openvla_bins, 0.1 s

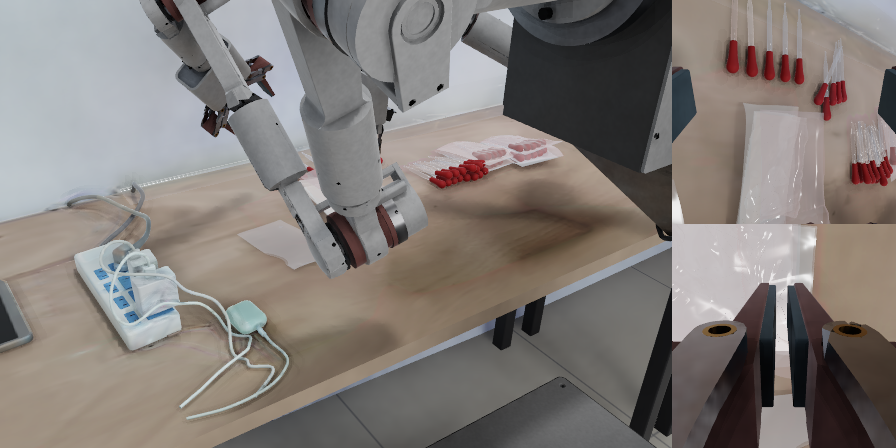R 37 -79 1092, -4 83 55, 51 49 -71, 5. L -136 -181 1085, 24 22 94, 63 -78 2, 77. Camera 569, -1 -86 -50

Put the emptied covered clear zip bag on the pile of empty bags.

128 129 128 128 128 128 0 128 128 128 128 128 128 254
